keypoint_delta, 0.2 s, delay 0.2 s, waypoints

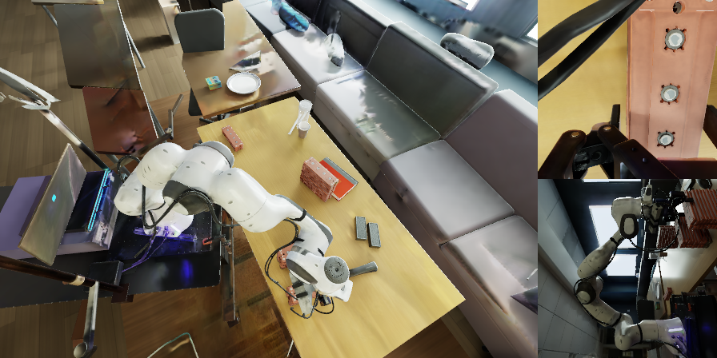R 186 1014 141, -1 100 1, -31 -1 95, 73. Camera 1173, 1 84 54, 100 -1 0

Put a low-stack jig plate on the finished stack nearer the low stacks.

R488470525504500484495500514
